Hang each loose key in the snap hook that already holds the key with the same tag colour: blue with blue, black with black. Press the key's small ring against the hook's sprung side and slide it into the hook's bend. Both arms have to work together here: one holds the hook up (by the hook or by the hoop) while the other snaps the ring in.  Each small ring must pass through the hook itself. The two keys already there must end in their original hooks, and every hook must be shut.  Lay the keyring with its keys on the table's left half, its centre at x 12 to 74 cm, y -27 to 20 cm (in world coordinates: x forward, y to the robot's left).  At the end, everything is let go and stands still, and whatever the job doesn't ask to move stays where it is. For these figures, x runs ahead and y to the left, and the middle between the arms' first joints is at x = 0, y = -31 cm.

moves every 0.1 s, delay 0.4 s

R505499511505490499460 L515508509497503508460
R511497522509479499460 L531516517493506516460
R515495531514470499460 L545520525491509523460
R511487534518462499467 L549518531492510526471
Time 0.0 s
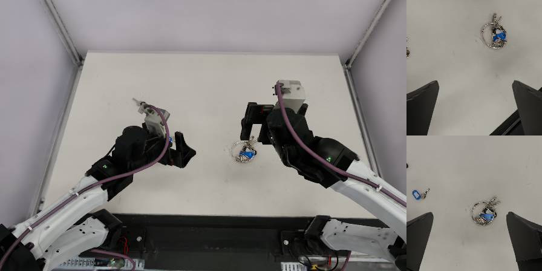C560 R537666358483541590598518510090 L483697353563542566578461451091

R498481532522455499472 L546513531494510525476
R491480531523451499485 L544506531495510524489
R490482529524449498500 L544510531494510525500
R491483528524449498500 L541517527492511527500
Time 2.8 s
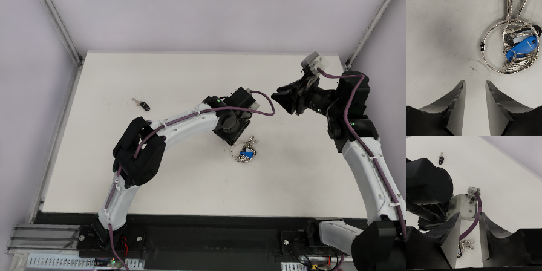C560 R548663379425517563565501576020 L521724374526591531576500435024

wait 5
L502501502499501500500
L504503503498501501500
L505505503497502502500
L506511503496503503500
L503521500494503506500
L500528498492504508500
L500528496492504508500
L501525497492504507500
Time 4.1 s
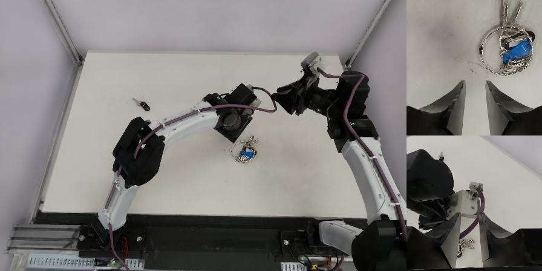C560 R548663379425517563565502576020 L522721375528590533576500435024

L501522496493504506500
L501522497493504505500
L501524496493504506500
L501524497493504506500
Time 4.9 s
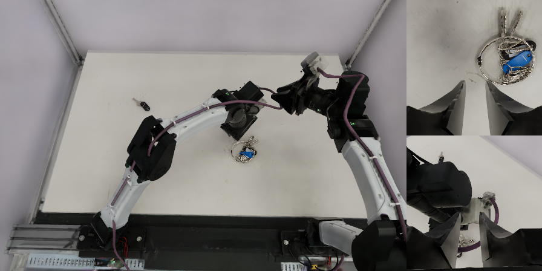C560 R548663379425517563565502576020 L526725378524593528573501432024

L500525495492503506500
L499526495492503506500
L498526494493503506500
L497525493493503506500
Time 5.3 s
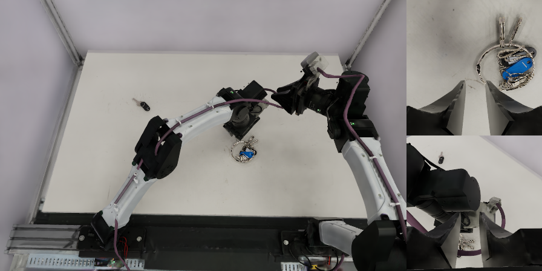C560 R548663379425517563565502576020 L528727379523594525571501430024

L496525493494503505500
L496525494494502504500
L495526493494502503500
L496528493494502503500
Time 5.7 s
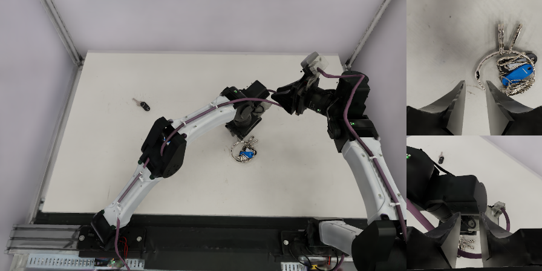C560 R548663379425517563565502576020 L529729380521595523570501429024

L496532492495502503500
L496534493495502504500
L495533493495501504500
L497526495496501503500
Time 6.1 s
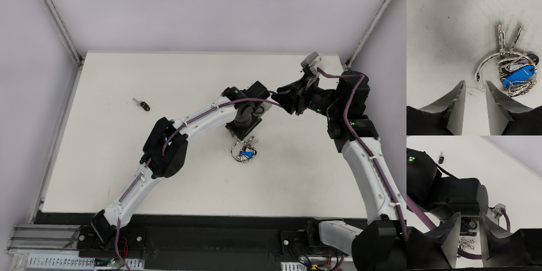C560 R548663379425517563565502576020 L529730380520595522570501428024

L497525495496501503500
L496525494495501503500
L496525494495501503500
L496525494495501503500
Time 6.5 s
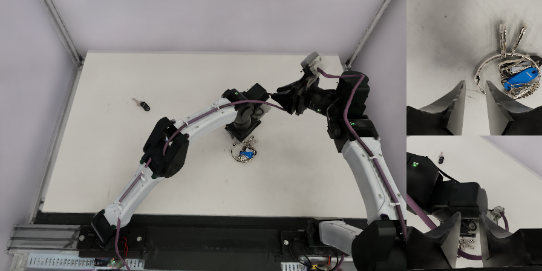C560 R548663379425517563565502576020 L529733380520596521570501428024

L496523494496501503500
L496518495496501503500
L498507497
L500500500500500500500
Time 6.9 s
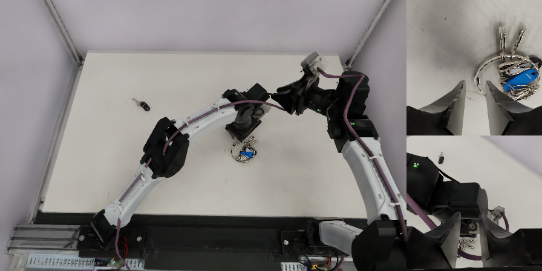C560 R548663379425517563565502576020 L529734380520596521570501428024

hold
L500499500
L499498500
L499497500
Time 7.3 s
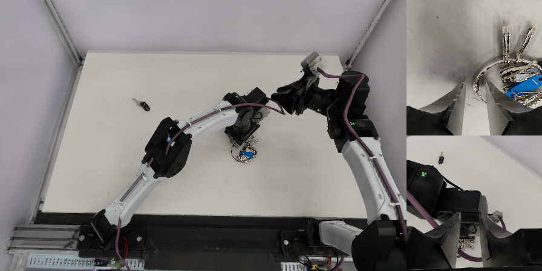C560 R548663379425517563565502576020 L528738379518597518569501428024

L499496500
L499496500
L499495499
L499494499
L498493499
L498492499
L498492499
L498491499500500500476
L498490499500500500476
L498490500500500500485
L498490500500500500495
L498490500500500500495
L498490500500500500494
L498490500
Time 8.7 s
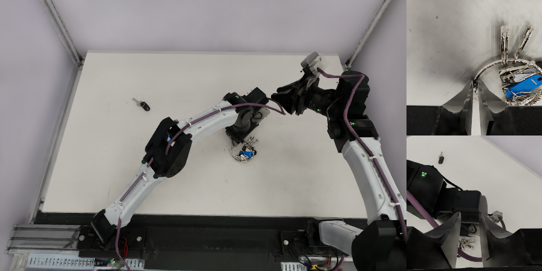C560 R548663379425517563565502576020 L528738379518597518569500428006

L498490500
L498490500
L500490502
L502491503
L503491504
L502494504
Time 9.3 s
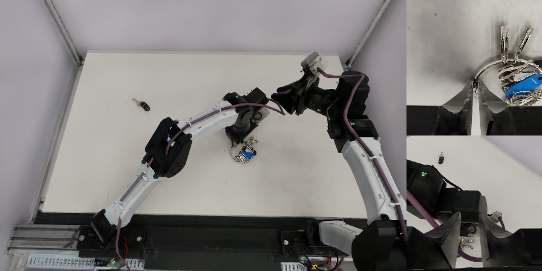C560 R548663379425517563565502576020 L528738378517597517569500427006

L502495503
L501495503
L501495503
L501495503
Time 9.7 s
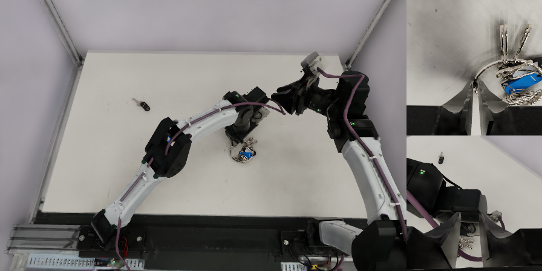C560 R548663379425517563565502576020 L528737378517597516569500427006

L502495503
L501496503
L501496502
L501496502
L501497502
hold
L500503501
L499504500
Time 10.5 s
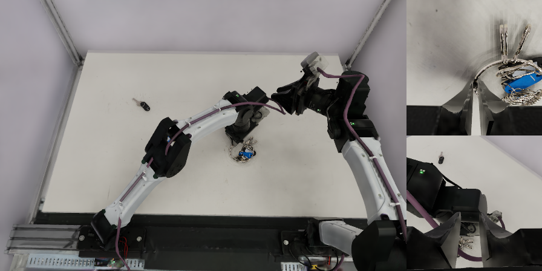C560 R548663379425517563565501576020 L528736378517597517569500427006

L499504500
L498504500
L499494500
L499484500
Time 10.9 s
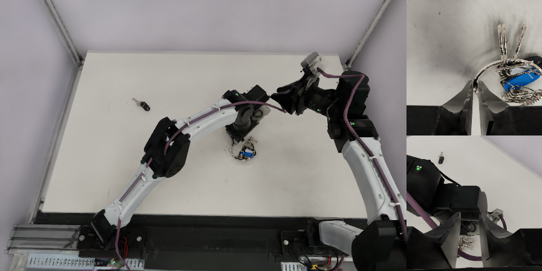C560 R548663379425517563565501576020 L528735378519597518569500427006

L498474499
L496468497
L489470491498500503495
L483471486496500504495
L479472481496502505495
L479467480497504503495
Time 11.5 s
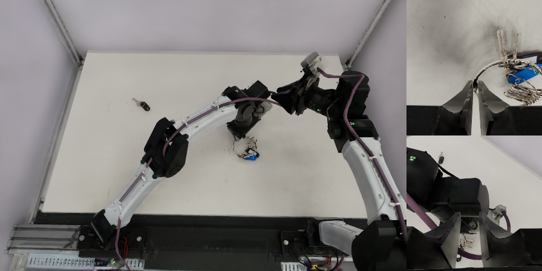C560 R548663379425517563565501576020 L530729380521596520569500427006

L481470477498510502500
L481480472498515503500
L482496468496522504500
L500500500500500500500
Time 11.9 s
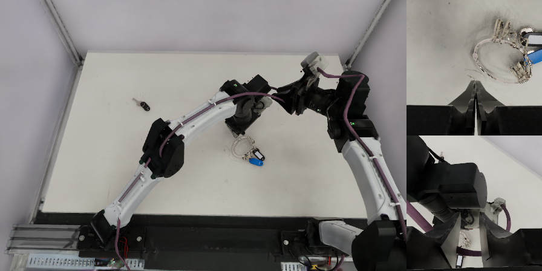C560 R548663379425517563565501576020 L528723378520596519569500427000

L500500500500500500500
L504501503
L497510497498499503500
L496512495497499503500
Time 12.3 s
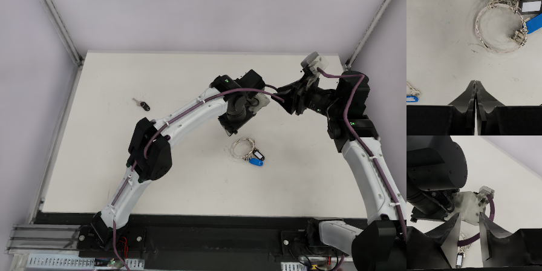C560 R548663379425517563565501576020 L522712373521596519562502422000

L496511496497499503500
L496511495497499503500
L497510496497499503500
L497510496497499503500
